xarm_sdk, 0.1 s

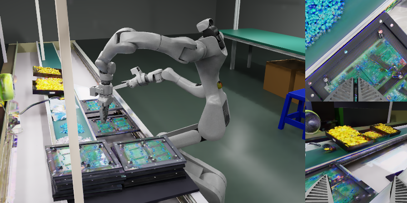R 512 -250 108, 94 -4 -33, -4 -100 2, 118. L 381 210 34, 11 0 -99, -1 -100 0, 5. Base. Camera -534 1758 806, 34 -88 -34, -93 -36 0
right.set_servo_cartesian([512.3, -250.0, 107.9, 176.8, -70.7, 0.9])
right.set_gripper_position(833)
left.set_servo_cartesian([381.2, 210.2, 33.7, 179.8, -6.4, -0.6])
left.set_gripper_position(33)
base.move(0.0, 0.0, 0.0)

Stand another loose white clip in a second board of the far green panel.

right.set_servo_cartesian([512.3, -250.0, 108.0, 176.6, -70.8, 1.1])
left.set_servo_cartesian([380.6, 209.7, 29.7, 179.9, -6.3, -0.1])
left.set_gripper_position(0)
